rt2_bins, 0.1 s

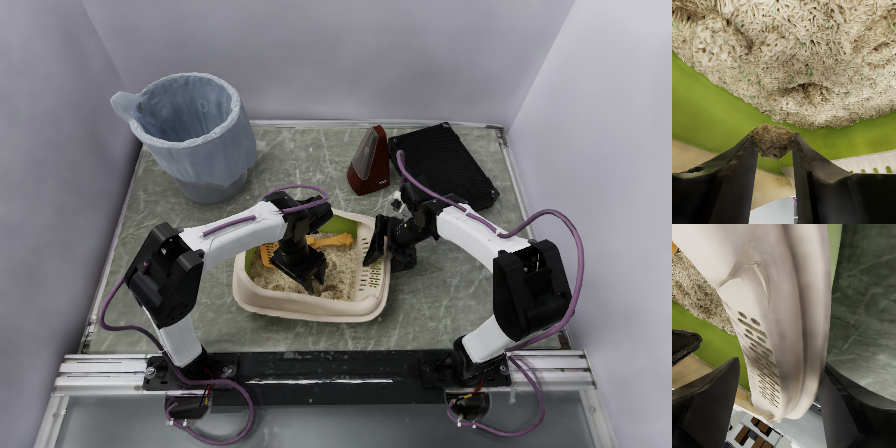R 229 -116 86, 4 53 -85, -9 -84 -53, 60. L 177 38 87, -11 -9 -99, 75 -66 -2, 29. Camera -177 8 946, 52 -3 -86, -1 -100 2

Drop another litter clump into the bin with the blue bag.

0 128 128 128 128 128 128 195 129 130 134 130 126 127 255
